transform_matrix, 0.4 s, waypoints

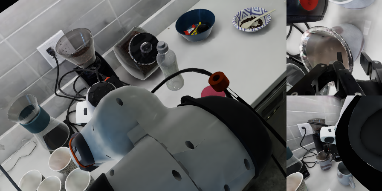R 403 479 101, 23 42 -88, -43 -76 -48, 36. Camera -1 -1 846, 54 39 -75, 23 -92 -31
matrix: 0.870 -0.434 0.234 0.403 -0.494 -0.764 0.415 0.479 -0.002 -0.477 -0.879 0.101; gripper: 0.036

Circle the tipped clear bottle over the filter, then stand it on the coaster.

matrix: 0.871 -0.433 0.232 0.402 -0.491 -0.764 0.418 0.478 -0.004 -0.478 -0.879 0.106
